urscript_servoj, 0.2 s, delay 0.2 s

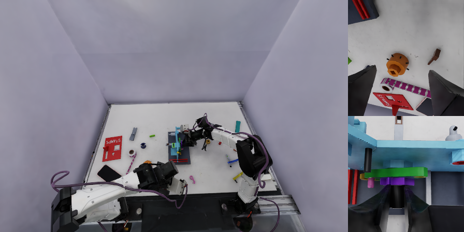R joints 23 111 71 -21 -52 -51, 342 -33 82, -3 85 -53, 100 1 -4, 20. L joints -66 72 54 -55 -7 47, 143 107 127, 24 -22 -95, -89 33 -31, 76. Camera -55 41 878, 62 -2 -79, -4 -100 0
servoj([0.3979, 1.9415, 1.2458, -0.3678, -0.9090, -0.8979]) # right
rq_move(202) # right
servoj([-1.1533, 1.2544, 0.9380, -0.9519, -0.1261, 0.8156]) # left
rq_move(50) # left

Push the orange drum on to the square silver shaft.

servoj([0.4291, 1.9166, 1.2254, -0.3351, -0.8560, -0.9227]) # right
rq_move(237) # right
servoj([-0.8374, 1.5380, 1.0165, -1.0671, -0.2519, 1.3848]) # left
rq_move(48) # left
